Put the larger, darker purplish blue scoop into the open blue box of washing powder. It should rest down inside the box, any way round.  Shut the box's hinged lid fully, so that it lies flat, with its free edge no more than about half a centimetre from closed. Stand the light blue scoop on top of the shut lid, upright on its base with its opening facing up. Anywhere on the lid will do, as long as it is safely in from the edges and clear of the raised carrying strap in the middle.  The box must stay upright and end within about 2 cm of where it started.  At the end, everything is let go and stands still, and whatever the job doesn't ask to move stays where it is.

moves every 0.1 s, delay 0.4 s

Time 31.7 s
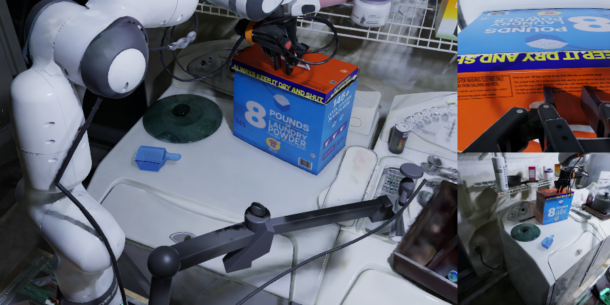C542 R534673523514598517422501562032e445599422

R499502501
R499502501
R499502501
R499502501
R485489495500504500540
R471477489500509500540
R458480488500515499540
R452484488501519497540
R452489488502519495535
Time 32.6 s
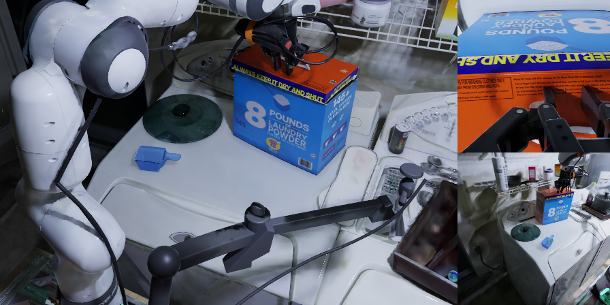C542 R534673522514598516422501562034e444599422

R452496486502520494525
R454500486502521493516
R458502487503521493507
R460506489504520492500
R462508491504520492500
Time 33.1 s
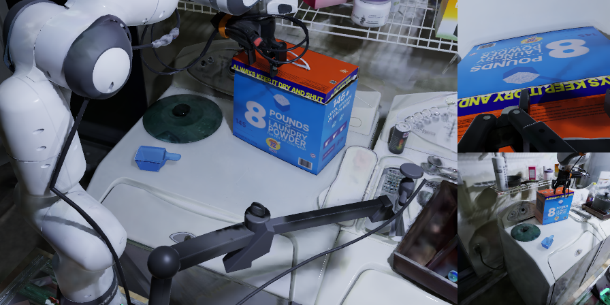C542 R519673520512599512433499574077e438597417

R462511491504520491500
R473506494504515491500
R474507494505515491500
R473510494505515492500
R470513494505517492500
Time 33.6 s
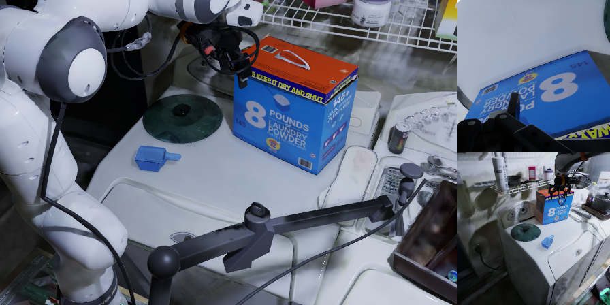C542 R502679516514599506453502588088e430595410

R475510496505514492500
R475511496505513491500
R475513496506514491500
R472517495506515492500
R477512496506512492500
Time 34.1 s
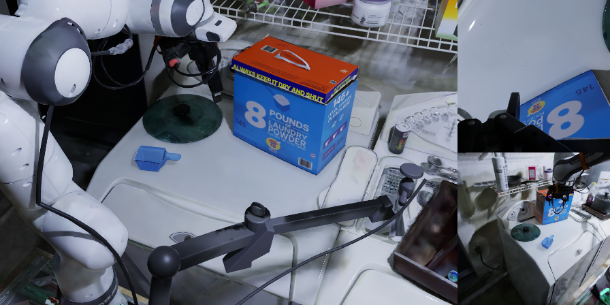C542 R489687513517599501470504595088e425595407

R477513496505512492500
R477515497506513492500
R474519497506515492500
R479514499506512492500
R481513499506511492500
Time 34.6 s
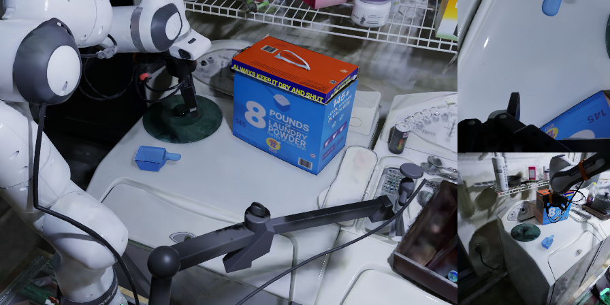C542 R477696510519598498485505599088e421595405

R484510500506510492500
R485509500506510493500
R487507501506508493500
R491505503506507493500
R495501504506505493500
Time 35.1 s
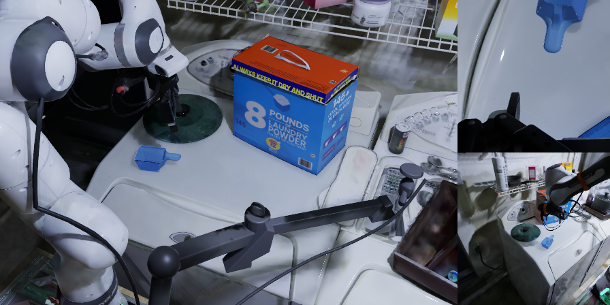C542 R466706507520598494501506600088e419595405

R497500505506504494500
R498499506506504494500
R498499507506504494500
R497500507506503494500
R497500507506503494500
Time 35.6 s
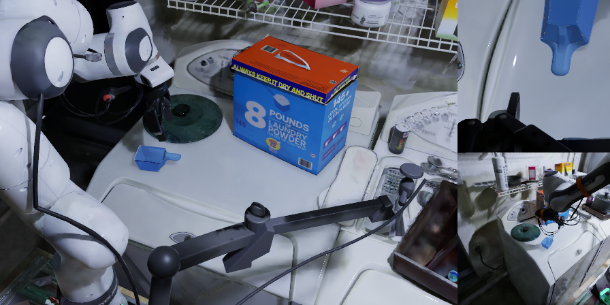C542 R460711505521597492510506599088e418595405

R498500507506503495500
R501498508506502495500
R503496509506501495500
R504495510506501495500
R504495510506500495500
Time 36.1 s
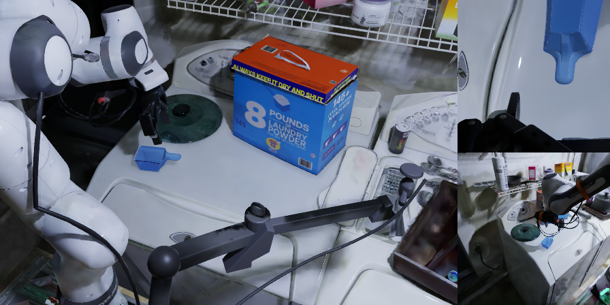C542 R457713504522597491514506599088e417595406

R504495510506500495500
R503496507505500496500
R503496503503500497500
R503496500
R503497499
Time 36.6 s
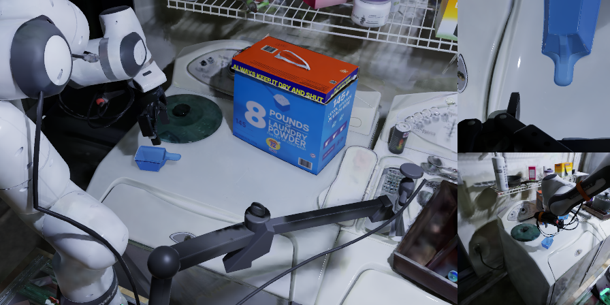C542 R457713505523597492515504599088e417595406

R503498498
R502499499
hold
hold
hold
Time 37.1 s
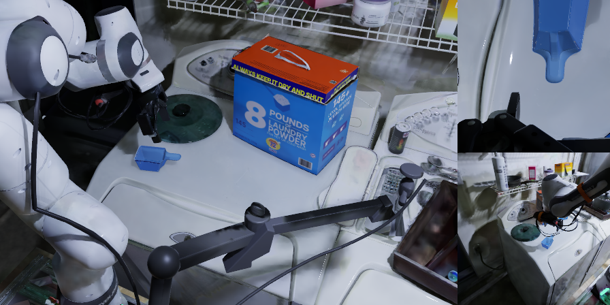C542 R458712506526597496515500599088e416595405

hold
R503515500500500500465
R507530499500500500465
R508539498500500501468
R507543499499500502479
R506539501499500502488
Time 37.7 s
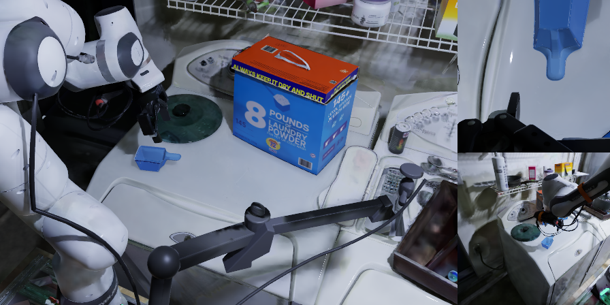C542 R458712506526596496515500599087e416595405

R504533503
R503528503
R502523503
R501517503
R500515503
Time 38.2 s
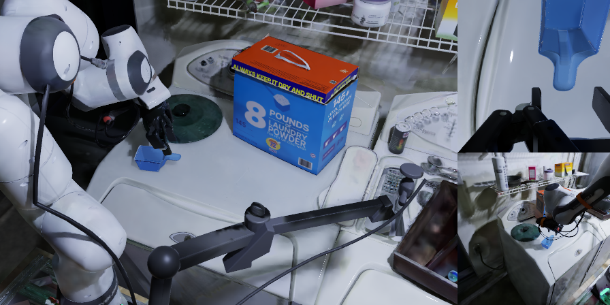C542 R462723504528596496514500599053e419595410

R500513503
R500514503
R500514502
R500514502
R500512502
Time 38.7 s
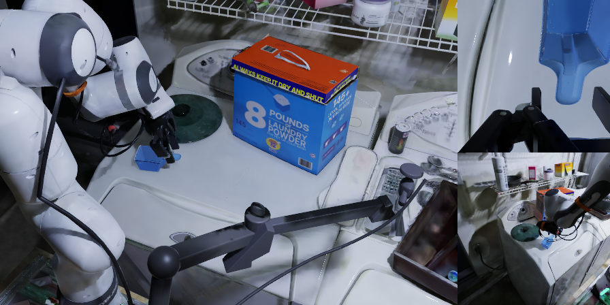C542 R463730504527596496514500599053e424595415

R499509502
R499507503
R499505503
R499504503
R499504503
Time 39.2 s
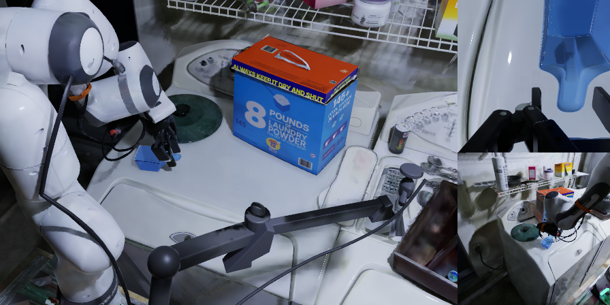C542 R464733504527596496514500599053e426596417

R499504503
R500503503
R500501503
R501500502
hold
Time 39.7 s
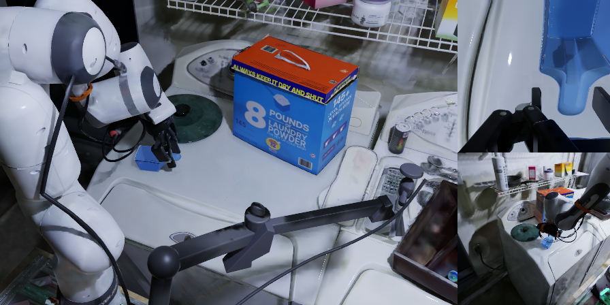C542 R463734504527596496514500599053e427596418

hold
hold
hold
hold
R500499499500500500460
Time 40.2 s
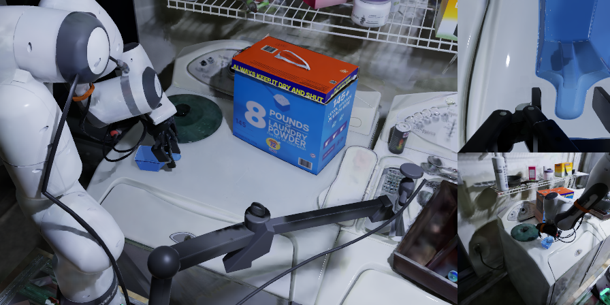C542 R463735505526596496515500599053e428596419

R500499499500500500460
R500499499500500500460
R500499499500500500460
R500499499500500500470
R500499499500500500473
R500499499500500500473
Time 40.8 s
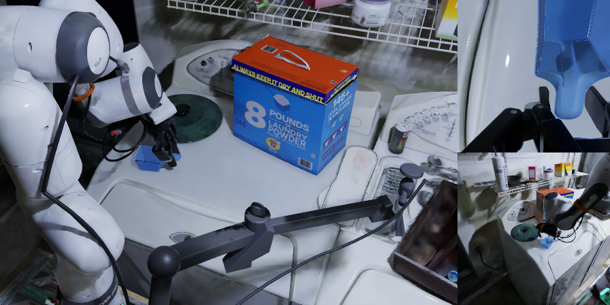C542 R463734505526596496515500599035e428596419

R500499499500500500473
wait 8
R502479500
R504459500500499500490
R516441502499495499490
R527429504499491498490
R537428505499488499490
R543431506498487500490
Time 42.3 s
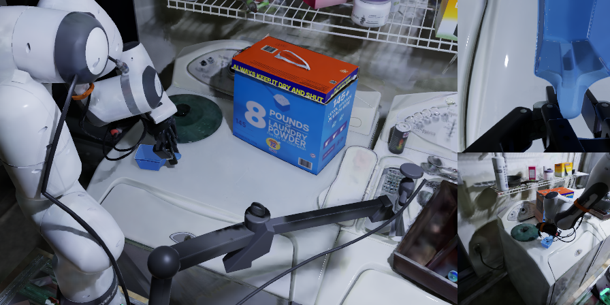C542 R464733506525597497515499599027e427596417

R546435507498486501490
R546438509497486501490
R546440510497486502490
R546440511497486502490
R547440512497485502490
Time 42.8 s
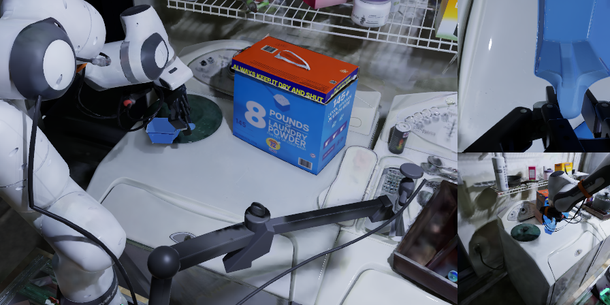C542 R476708508528596501504498600027e419595406

R548441512497485502490
R550442514497485502490
R552444515497486502490
R557449518496485503490
R562454519496484503490
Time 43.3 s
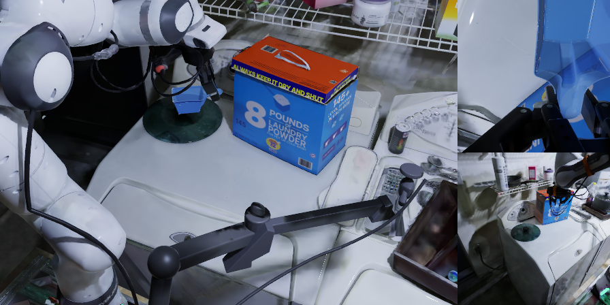C542 R493683512528596506485498599027e420595403

R561466520496484503490
R558477520497486503490
R554485519497487503490
R542493517497490503490
R543497516497489503490
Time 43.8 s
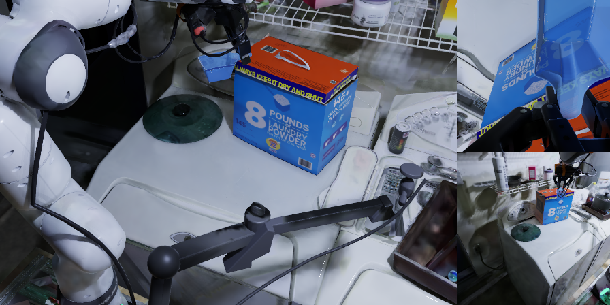C542 R511659515528595511466499594027e426595407

R545500516497488503490
R551500516497487503490
R545502513497490503490
R547507514497490503490
R548511515498488502490
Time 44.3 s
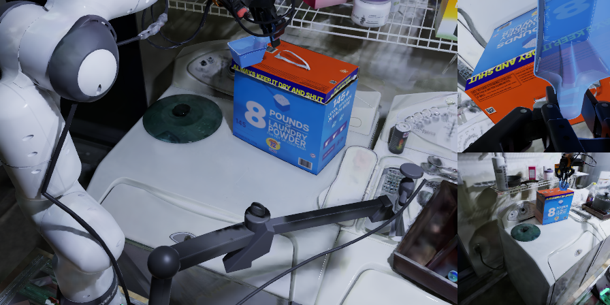C542 R527651520526596514452500588027e436596415

R552513516498487502490
R546513513498489502490
R548514513498489503490
R549514514498489503490
R552514515498488502490
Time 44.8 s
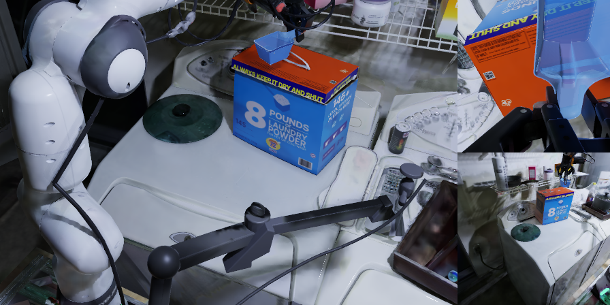C542 R542650523523596517440501580027e446599423

R546514513499490502490
R540520512499491502490
R533524510499493502490
R528526508499494502490
R524525507499495502490
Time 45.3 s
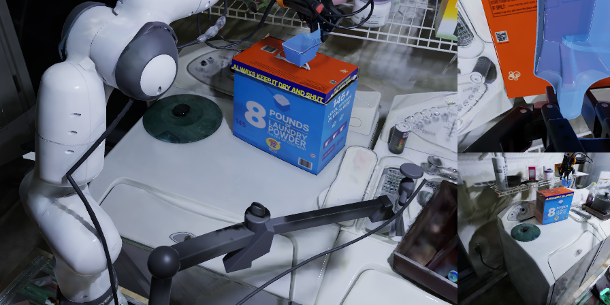C542 R556653527520596519429501570027e457605430

R521522506499496502490
R518518505499497502490
R514517504
R511517502
R509518501
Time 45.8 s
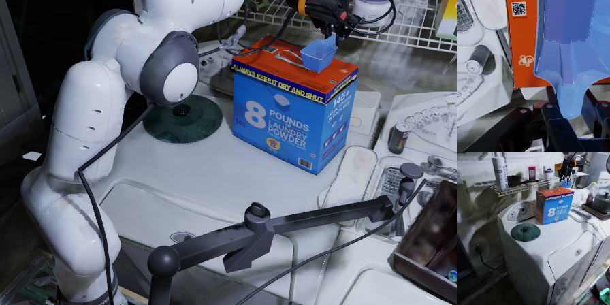C542 R565658529519596520423502564027e464611435

R509519501
R509520501
R508518501
R508516501
R508514500
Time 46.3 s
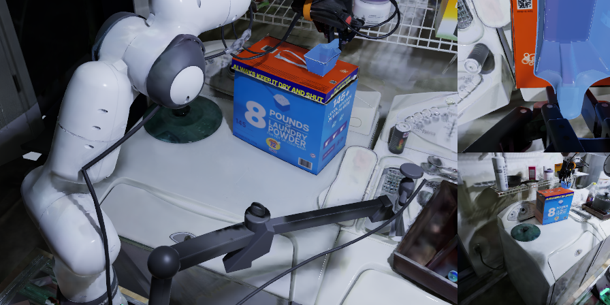C542 R567661530518596520422502562027e467613436

R508513500
R508512500
R507511501
R506508502
R503503503
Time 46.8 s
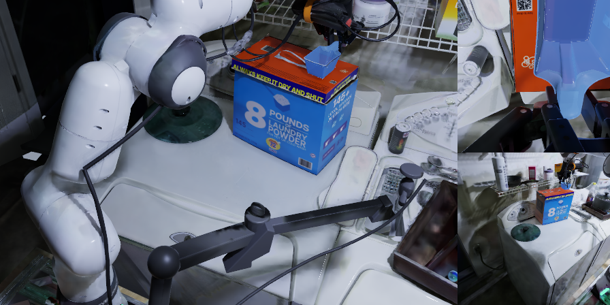C542 R567663530517597519422502562027e467613437

R501499502
R500499502
hold
hold
hold
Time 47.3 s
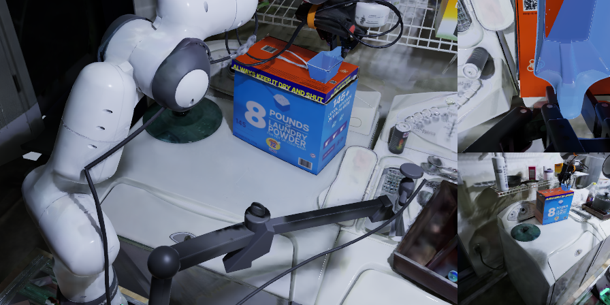C542 R569666530516597519422501562027e469614437

hold
R501499500500501500525
R501499500500501500525
R501499500500501500525
R500500500500501500517
R500500499500501500508
hold
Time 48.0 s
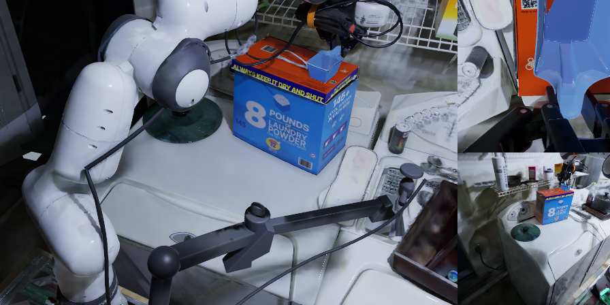C542 R569666530516597520422501562031e469614437

hold
hold
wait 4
R496477495
R492454491
R487433486
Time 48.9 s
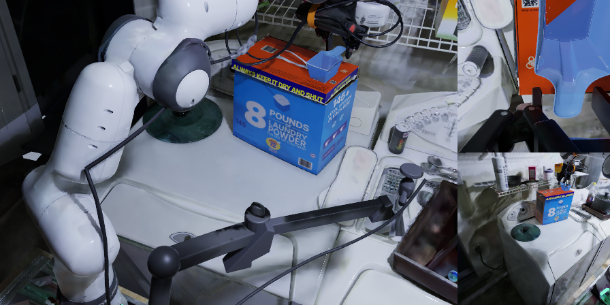C542 R569666531517597520422501562052e469614437

R483421482
R485441485
R490466490
R494490495
R496502497498499502500
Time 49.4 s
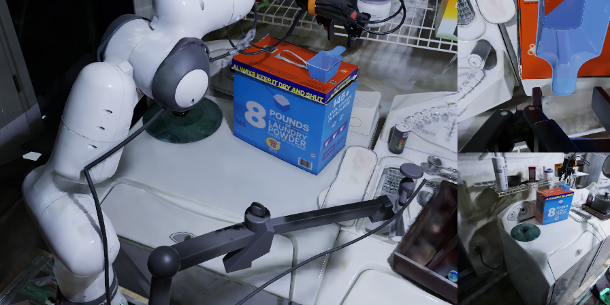C542 R568654529518596521422501563052e468614437

R497504498498499502500
R497503498
R497500498
R498499499
R499498500
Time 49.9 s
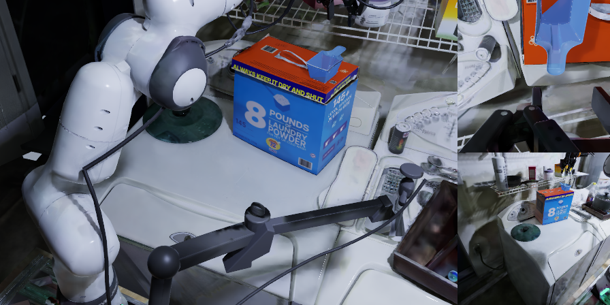C542 R566642526518596521422501563052e468613436

hold
hold
hold
hold
hold
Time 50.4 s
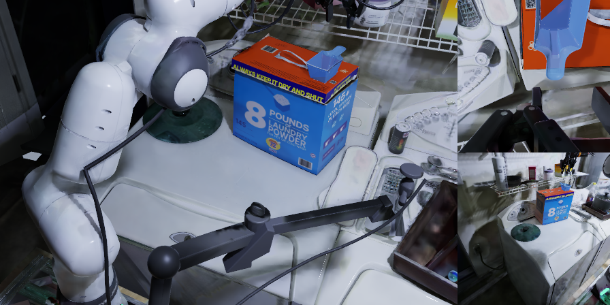C542 R565643526517597520422501563052e468614437

hold
hold
hold
hold
hold
hold
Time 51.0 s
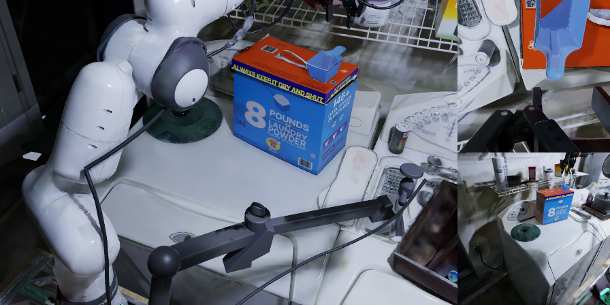C542 R565643526517597520422501562052e468614437

hold
hold
hold
hold
hold
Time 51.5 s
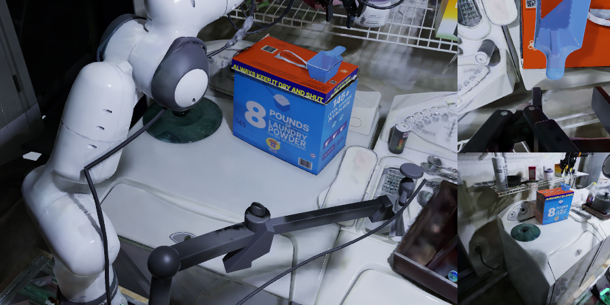C542 R565643526517597520422501562052e468614437

hold
hold
hold
hold
hold
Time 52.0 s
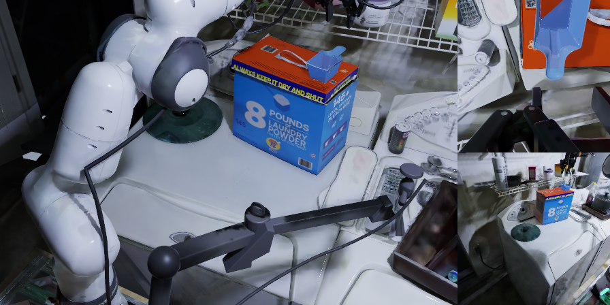C542 R565643526517597520422501562052e468614437

done
